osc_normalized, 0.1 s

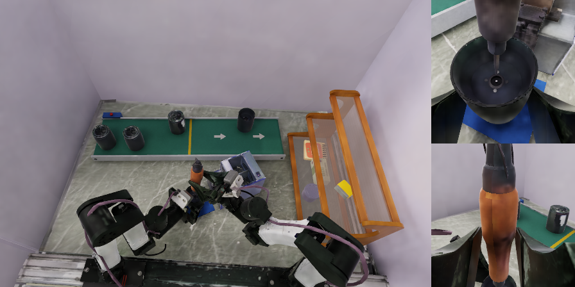R 253 42 245, 50 80 34, 85 -53 1, 38. L 255 62 51, 78 -61 -15, -61 -79 0, 69. Camera -101 -22 985, 54 2 -84, 6 -100 2

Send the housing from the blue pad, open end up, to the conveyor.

[0.000, 0.000, 0.000, 0.000, 0.000, 0.000, 0.54, 0.000, 0.000, 0.000, 0.000, 0.000, 0.000, -0.23]
